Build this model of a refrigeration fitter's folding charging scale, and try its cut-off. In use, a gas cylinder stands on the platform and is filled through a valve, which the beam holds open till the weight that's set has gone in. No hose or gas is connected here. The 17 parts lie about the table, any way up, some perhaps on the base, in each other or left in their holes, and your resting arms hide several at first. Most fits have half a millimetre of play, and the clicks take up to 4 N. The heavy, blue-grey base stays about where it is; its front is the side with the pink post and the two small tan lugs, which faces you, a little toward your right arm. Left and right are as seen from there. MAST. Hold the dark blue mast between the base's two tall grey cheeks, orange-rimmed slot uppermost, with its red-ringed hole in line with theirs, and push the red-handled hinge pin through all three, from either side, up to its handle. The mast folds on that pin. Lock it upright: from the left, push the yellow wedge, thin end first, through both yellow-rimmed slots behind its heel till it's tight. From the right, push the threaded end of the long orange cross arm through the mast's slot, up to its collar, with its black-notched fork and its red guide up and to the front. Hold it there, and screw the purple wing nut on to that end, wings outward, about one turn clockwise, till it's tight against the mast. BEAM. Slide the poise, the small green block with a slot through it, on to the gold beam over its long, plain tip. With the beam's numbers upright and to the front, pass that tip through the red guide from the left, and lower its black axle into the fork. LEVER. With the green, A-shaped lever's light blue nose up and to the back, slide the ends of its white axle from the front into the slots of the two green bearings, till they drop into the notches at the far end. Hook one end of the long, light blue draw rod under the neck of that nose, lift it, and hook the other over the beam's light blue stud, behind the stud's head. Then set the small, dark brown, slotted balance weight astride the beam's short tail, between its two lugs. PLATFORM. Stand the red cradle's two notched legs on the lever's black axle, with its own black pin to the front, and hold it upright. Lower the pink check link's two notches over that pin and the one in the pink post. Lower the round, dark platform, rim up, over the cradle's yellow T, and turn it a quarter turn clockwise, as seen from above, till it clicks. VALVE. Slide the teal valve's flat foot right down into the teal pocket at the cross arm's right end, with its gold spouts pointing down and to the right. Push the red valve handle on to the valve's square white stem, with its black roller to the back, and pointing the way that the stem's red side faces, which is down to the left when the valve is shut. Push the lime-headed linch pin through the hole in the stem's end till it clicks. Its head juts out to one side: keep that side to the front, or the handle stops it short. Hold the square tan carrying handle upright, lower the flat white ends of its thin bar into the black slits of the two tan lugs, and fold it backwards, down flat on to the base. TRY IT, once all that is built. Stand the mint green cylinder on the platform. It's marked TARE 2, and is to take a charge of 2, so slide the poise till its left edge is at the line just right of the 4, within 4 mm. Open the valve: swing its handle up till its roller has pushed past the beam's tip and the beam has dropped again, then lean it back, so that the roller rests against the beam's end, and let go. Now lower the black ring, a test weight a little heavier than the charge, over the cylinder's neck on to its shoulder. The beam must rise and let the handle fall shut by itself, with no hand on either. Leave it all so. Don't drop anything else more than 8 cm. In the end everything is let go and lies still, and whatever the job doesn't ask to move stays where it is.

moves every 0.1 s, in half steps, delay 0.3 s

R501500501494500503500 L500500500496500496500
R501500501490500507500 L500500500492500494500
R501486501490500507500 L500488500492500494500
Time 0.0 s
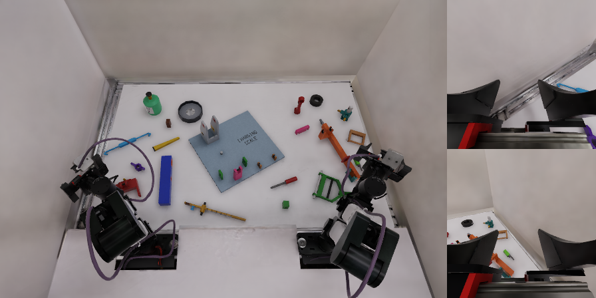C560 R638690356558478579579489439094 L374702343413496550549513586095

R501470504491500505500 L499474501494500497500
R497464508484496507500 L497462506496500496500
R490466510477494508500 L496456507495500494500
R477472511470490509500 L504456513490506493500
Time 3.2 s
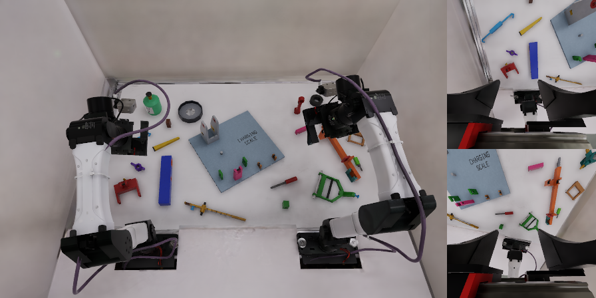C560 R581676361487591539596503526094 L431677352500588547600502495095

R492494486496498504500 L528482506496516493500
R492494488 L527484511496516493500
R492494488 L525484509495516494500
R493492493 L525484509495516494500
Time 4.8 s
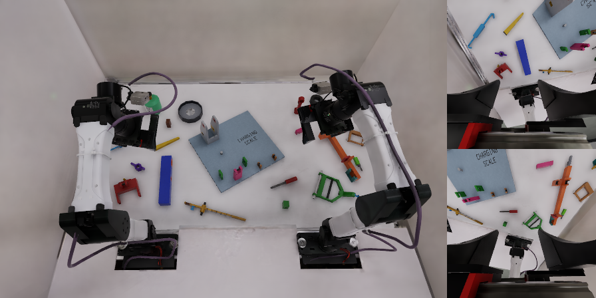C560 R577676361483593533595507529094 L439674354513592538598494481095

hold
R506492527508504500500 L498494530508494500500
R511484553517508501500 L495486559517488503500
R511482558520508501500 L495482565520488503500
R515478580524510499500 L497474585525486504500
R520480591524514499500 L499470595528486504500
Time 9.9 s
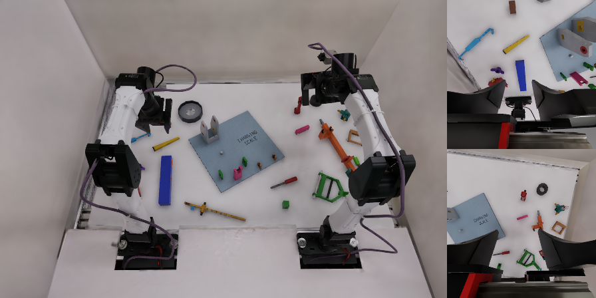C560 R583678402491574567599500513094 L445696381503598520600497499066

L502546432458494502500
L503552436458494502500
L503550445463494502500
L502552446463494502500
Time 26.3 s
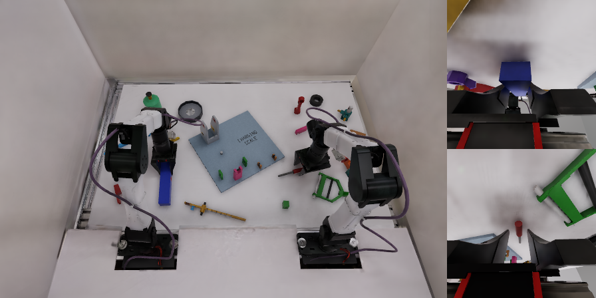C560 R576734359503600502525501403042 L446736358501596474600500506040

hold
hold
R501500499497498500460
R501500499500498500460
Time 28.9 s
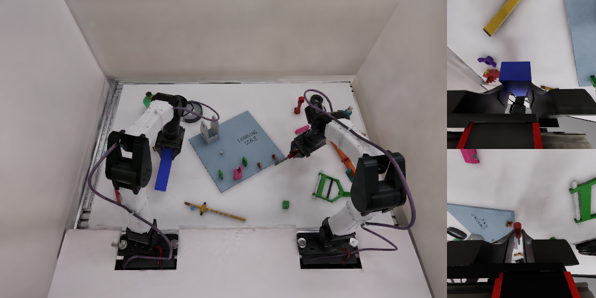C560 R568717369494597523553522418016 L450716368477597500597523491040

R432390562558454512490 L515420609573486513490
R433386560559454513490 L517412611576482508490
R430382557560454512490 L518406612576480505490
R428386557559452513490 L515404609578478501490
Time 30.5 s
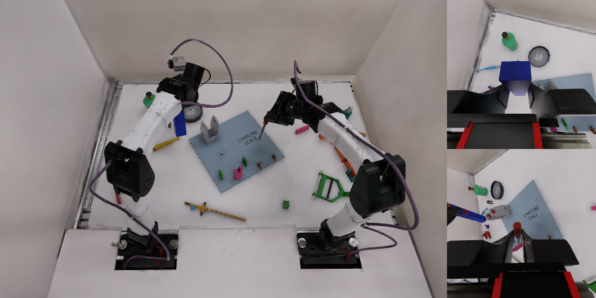C560 R541691392451563560581558504016 L460680405461562568591516539040

R436430543553458516490 L538380522565470493490
R439432538550460516490 L545404507555474497490
R442434535550460516490 L550424497547478503490
R444438534550460516490 L561438486541480505490
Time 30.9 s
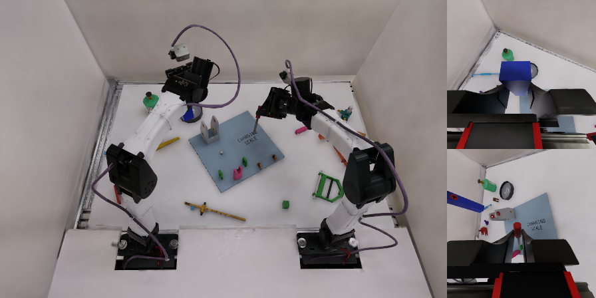C560 R534692400438552559576558528016 L467666408455545577587502549040

R442444532555458514490 L570466481531488509490
R442446532556456513490 L567492478522492512490
R450442528551462513490 L543508487515490513490
R448444527553460513490 L529514492514490512490
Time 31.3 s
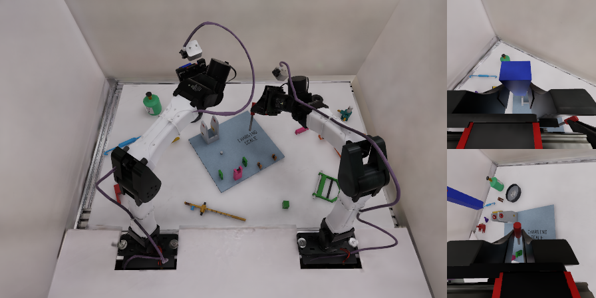C560 R529693404429543555570555546016 L476657404453533582586498551040

R448444524558458514490 L523518495511490512490
R446450524562456513490 L521520499511490509490
R446456524565454513490 L523514503514492503490
R454460521558460512490 L514518509513492502490
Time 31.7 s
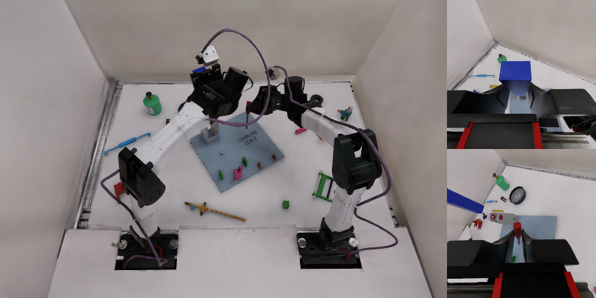C560 R524695408420534549560548564016 L485658399453528584587501549040

R460456519549466511490 L507522513513492499490
R467452515542474510490 L504514516514490498490
R473448512537478510490 L507506516516492496490
R477446508531482509490 L505500517517492495490
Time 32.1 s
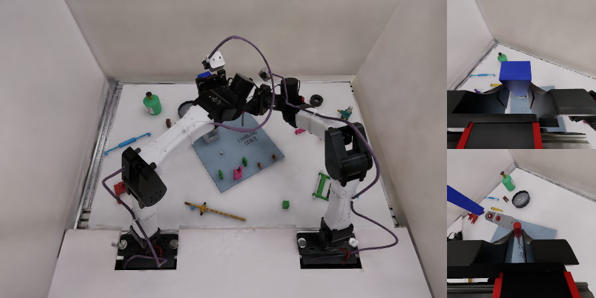C560 R520699411413526543550538578016 L488660398454527584588504547040

R479446504525486509490 L504506516517492495490
R481448504522488509490 L502510511516492496490
R483448502520488509490 L500506511514492498490
R482450501520488509490 L500496511516492496490
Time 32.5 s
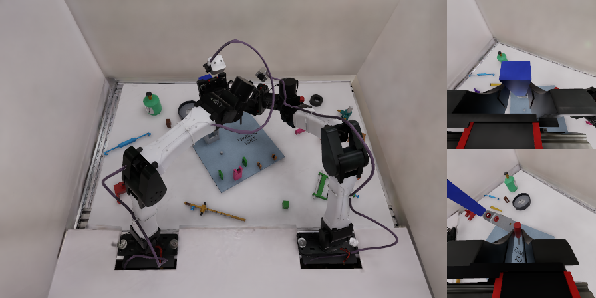C560 R519700413411522539545532583016 L488664398454528584588504547040

R483450502520488509490 L500488511516492496490
R484456501518490508490 L500486511516492496490
R489470500513492505490 L498486510516492496490
R493486498506496503490 L498486510516492496490
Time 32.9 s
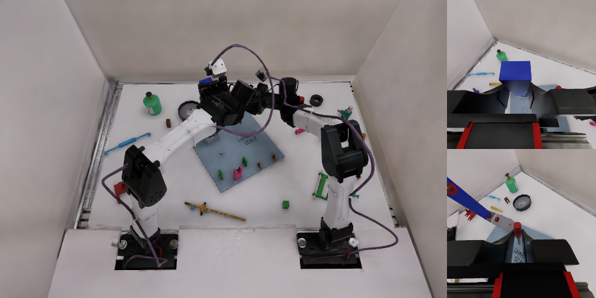C560 R518698413410520539543531585016 L488666399453528584588505547040

R494496497 L498486510516492496490
L500486508516492496490
L500484508513492496490
R503504500 L501486507510496496490
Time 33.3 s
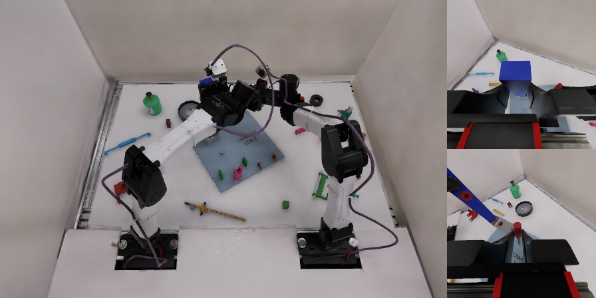C560 R516693414408514536539525589016 L488667399453527584588505548040

R503504500 L501490504506498497490
R503504500 L504494504
R503504500
R503504500
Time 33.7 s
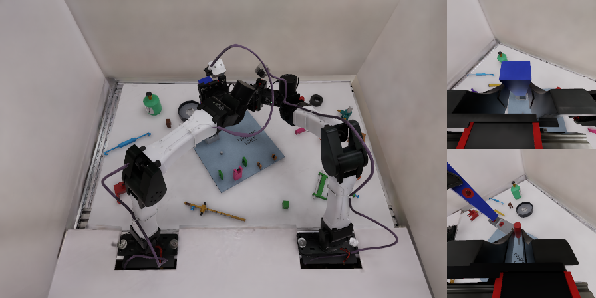C560 R516693413408514536538525589016 L488665400450523584586502551040

R503504500
R503504500
R503504500
R503504500
R503504500
R503504500
R501504499
hold
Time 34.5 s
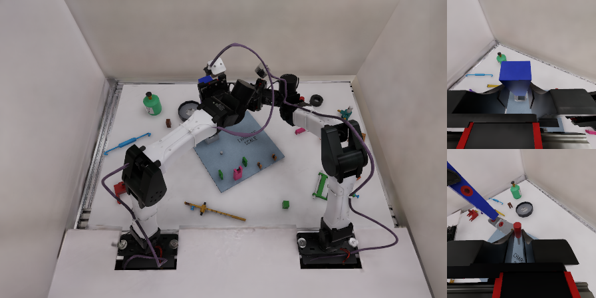C560 R516693414408514536539525589016 L488665400450522584586500551040

hold
hold
hold
L501504499
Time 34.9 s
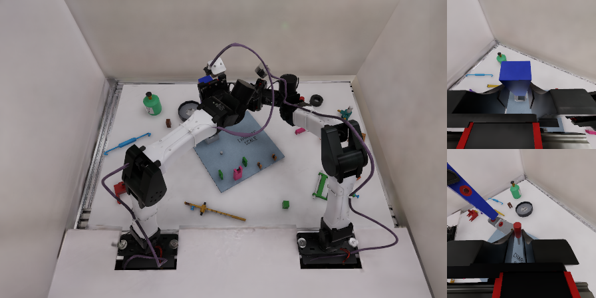C560 R516693414408515536539526588016 L488664400450522584586500551040

L501504499
L503504500
L503504500
hold
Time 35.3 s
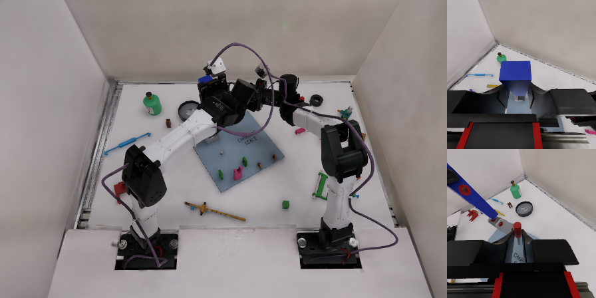C560 R516693414408515536539526588016 L488664400450523584586500551040

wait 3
L499504501500496500490
L497506500500494500490
L497506500500492500490
L494504497500492500490
L493502496501492499490
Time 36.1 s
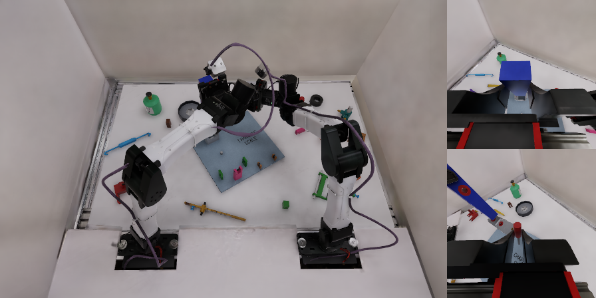C560 R516693413408515536539526588016 L488664400451523584586501551040

L492498494503492500490
L492498494503490500490
L493498496503490500490
L494498497503492500490
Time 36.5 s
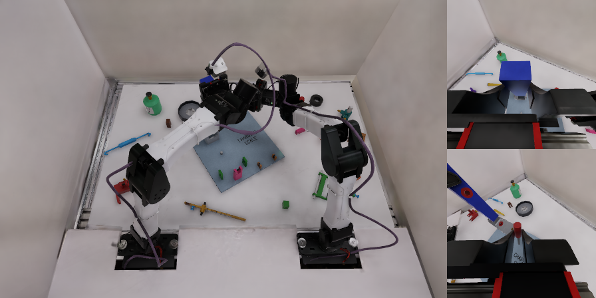C560 R516693413408515536539526588016 L488666400450525583586502552040

L494498497504492502490
L494496497504494502490
L496494498504494502490
L497496500
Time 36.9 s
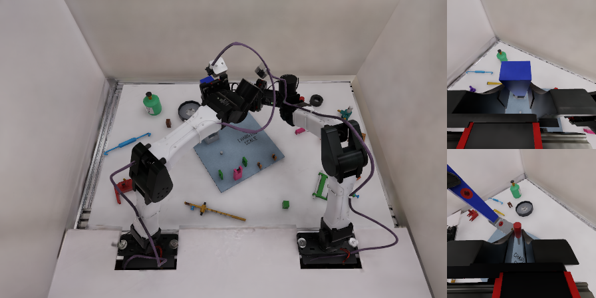C560 R516693413408515536539526588016 L489666400448525582585501553040

L496496501
L494496500
L494496500
L496496501
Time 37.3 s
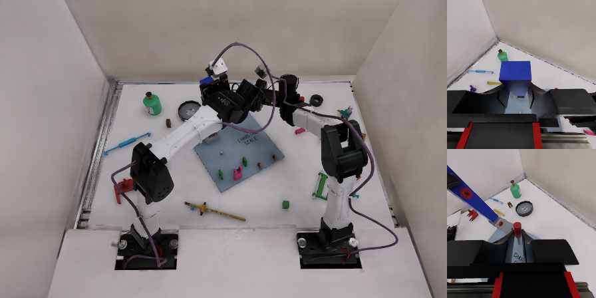C560 R516693413408515536539526588016 L489666399447525581584500554040

L497498500
hold
hold
hold
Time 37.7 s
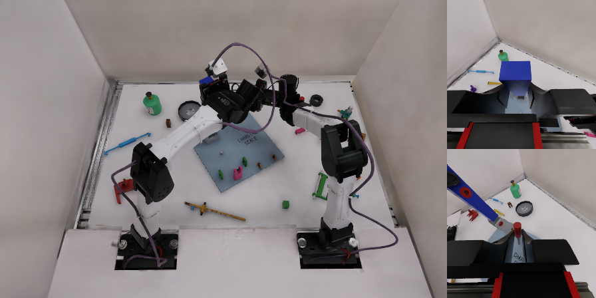C560 R516693413408515536539526588016 L488665399446524581583500555040

hold
L500504500501500499507
L500508500
L500508500
L500510500
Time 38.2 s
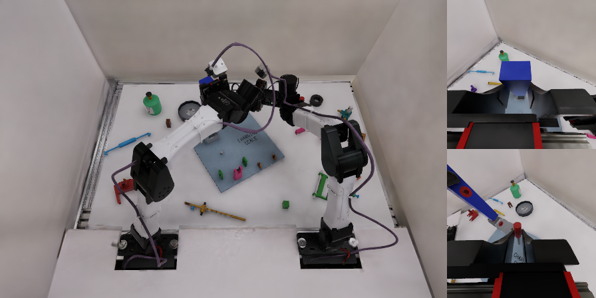C560 R516693413408515536539526588016 L488665399446523581583500556040

L500510500
L500512500
L500510500
L500510500
L500508500
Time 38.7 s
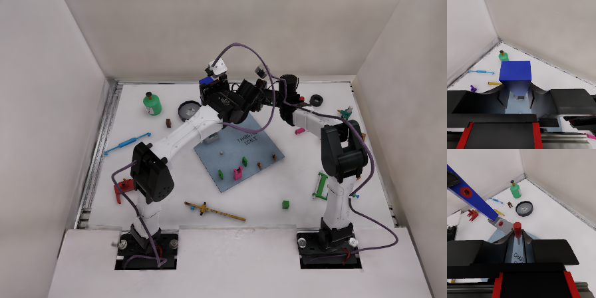C560 R516693413408515536539526588016 L488665399446523581583500556040

L500508500
L500506500
hold
L499496499
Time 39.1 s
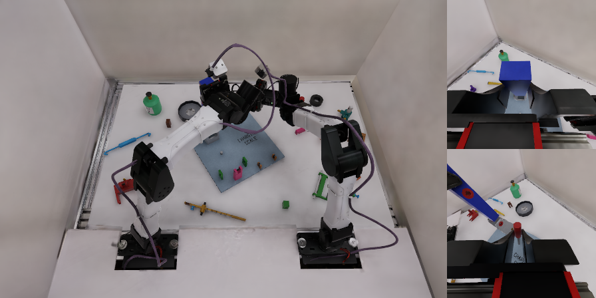C560 R516693413408515536539526588016 L488667400445523580583501556040

L499494499
L497494497
L497494497
L497494497
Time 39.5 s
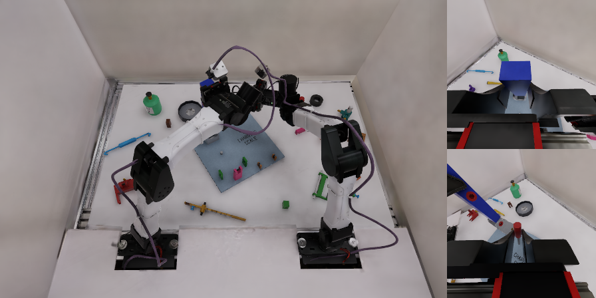C560 R516693413408515536539526588016 L488668400445523581583500556040

L497494497
L500494497
L500496497
hold
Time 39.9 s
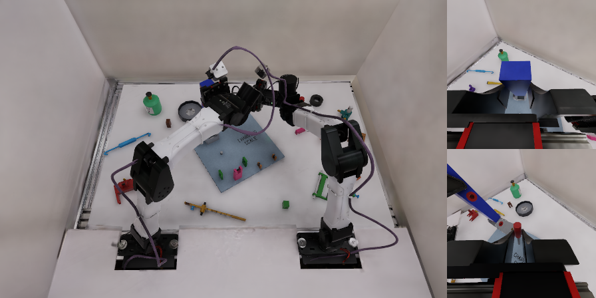C560 R516693413408515536539526588016 L488668400445523581583500556040

hold
hold
L500494500
L499488499500502500500
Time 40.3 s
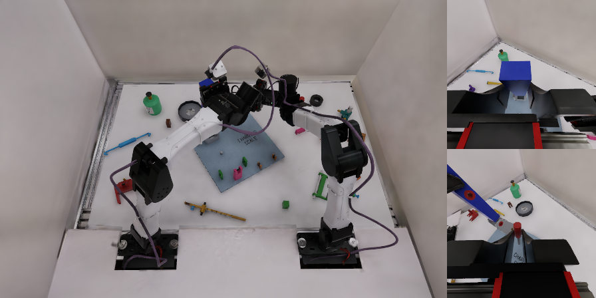C560 R516693413408515536539526588016 L488667399446523581583499556040

L499488499
L499490499
L499494499
L500498500497504503500
hold
L501504501497504503500
L503504503
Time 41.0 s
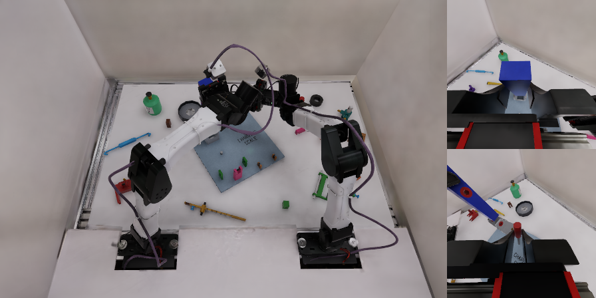C560 R516693413408515536539526588016 L488665399446522581583498556040

L503504503
L503504503
hold
L500504500500502500500
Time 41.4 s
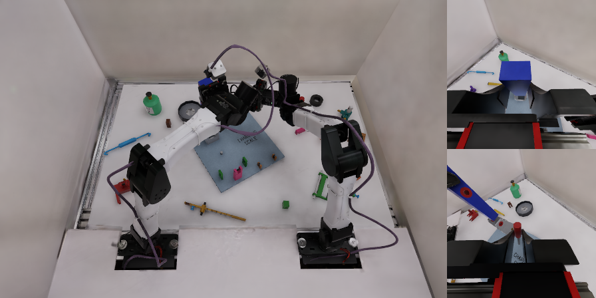C560 R516693413408515536539526588016 L488666399446522581583499555040

L499502501
hold
L500496503
hold
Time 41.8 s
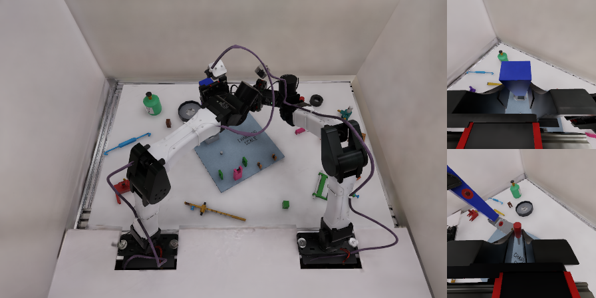C560 R516693413408515536539526588016 L488666399447523582584500554040

L499500501500502500500
hold
hold
hold
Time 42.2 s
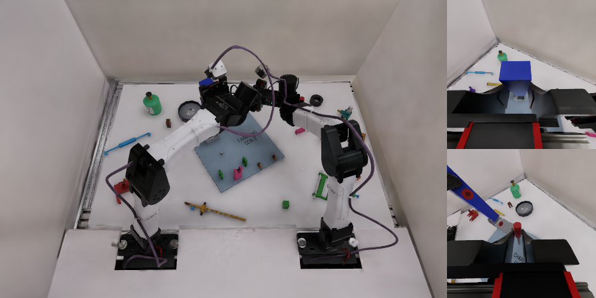C560 R516693413408515536539526588016 L488666399448523582584500554040

L501504501
L503506500
L501506501500502500500
L500506500
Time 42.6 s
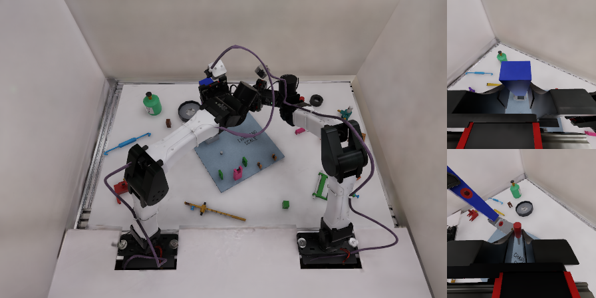C560 R516693413408515536539526588016 L488666399449522583585499553040

L500506500
hold
L501498501501502499500
hold
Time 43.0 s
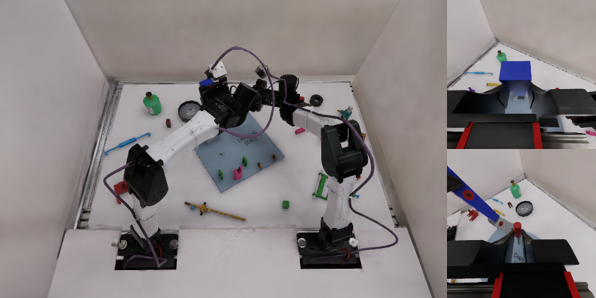C560 R516693413408515536539526588016 L488667399449523583585500552040

hold
hold
L500504500499502501500
L499504499
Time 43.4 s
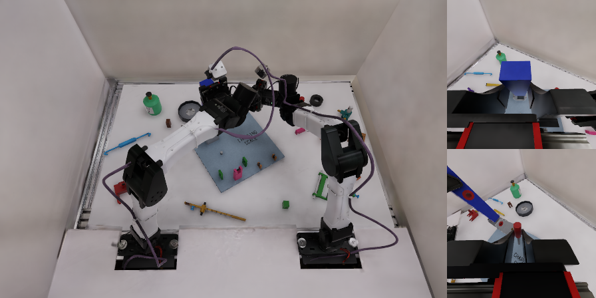C560 R516693413408515536539526588016 L488666399450522584586499552040

L499504499
hold
hold
hold
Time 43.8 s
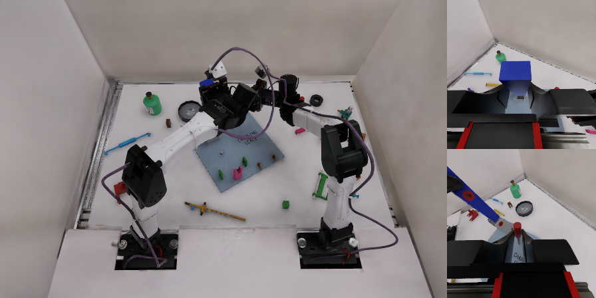C560 R516693413408515536539526588016 L488667399450523584586500551040

hold
hold
L500502500
hold
L500502500
hold
L500502500
hold
L500502500
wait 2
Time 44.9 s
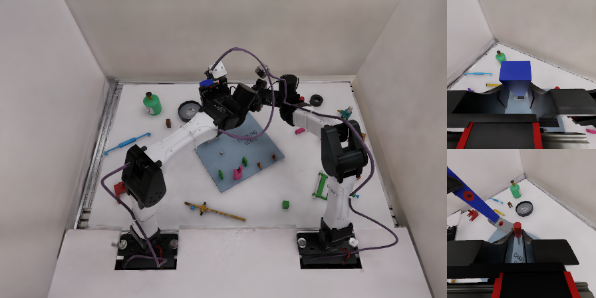C560 R516693413408515536539526588016 L488667399451523584586500551040

hold
hold
hold
L500500500
hold
L500502500
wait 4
L500502500
hold
hold
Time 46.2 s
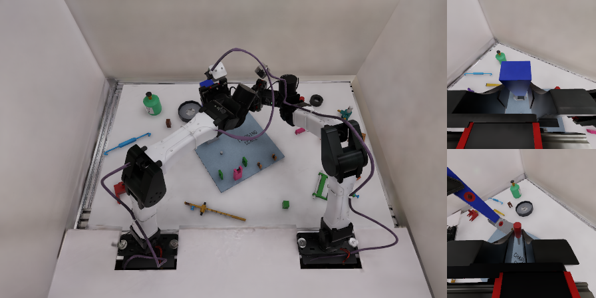C560 R516693413408515536539526588016 L488668399451523584586500551040

hold
L500502500
hold
L500504500
hold
L500506500
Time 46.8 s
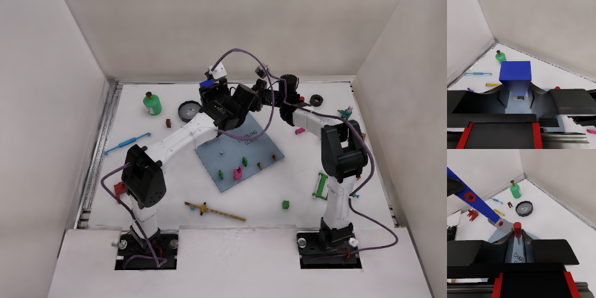C560 R516693413408515536539526588016 L488668399451523584586500551040

L500508500
L500512500
L500516500
L501514501
